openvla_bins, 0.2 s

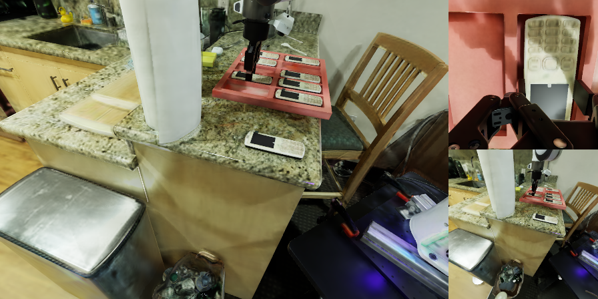R 88 -250 745, -5 75 66, -29 62 -72, 55. Camera 335, 6 -75 -66

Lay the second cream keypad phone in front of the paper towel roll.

131 121 110 128 128 128 42
